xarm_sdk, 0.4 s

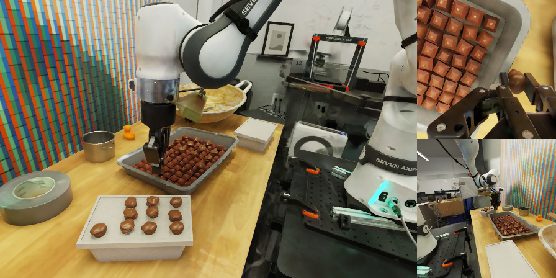R 508 277 95, -1 1 -100, -35 94 1, 20. Camera 213 680 414, 35 -83 -43, -90 -43 9
arm.set_servo_cartesian([507.9, 277.5, 94.5, 179.3, -0.5, -159.5])
arm.set_gripper_position(208)

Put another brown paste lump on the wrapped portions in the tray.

arm.set_servo_cartesian([476.7, 196.9, 95.8, 179.9, -0.4, -157.8])
